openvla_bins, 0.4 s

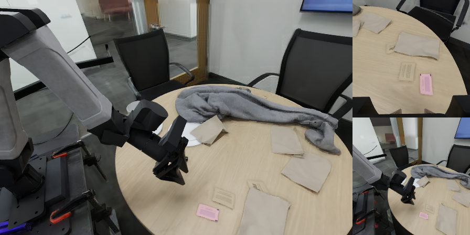R 18 168 491, 81 57 16, -28 60 -75, 37. Camera 535, -8 -78 -62

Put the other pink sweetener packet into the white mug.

141 178 125 127 129 140 130
